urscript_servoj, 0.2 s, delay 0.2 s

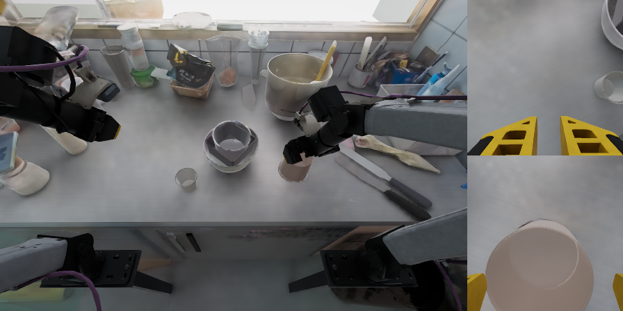R joints 21 86 54 -36 0 1, 305 -225 92, 34 12 -93, 33 -94 0, 92. L joints -5 61 65 -61 11 17, 258 285 239, 51 -24 -83, -43 -90 0, 12. Camera -75 1 568, 61 -1 -79, 0 -100 1
servoj([0.3596, 1.5033, 0.9353, -0.6363, 0.0064, 0.0201]) # right
rq_move(3) # right
servoj([-0.0907, 1.0734, 1.1330, -1.0614, 0.1959, 0.2988]) # left
rq_move(222) # left

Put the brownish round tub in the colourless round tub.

servoj([0.3716, 1.5638, 0.8859, -0.5650, 0.0083, 0.0143]) # right
rq_move(1) # right
rq_move(225) # left
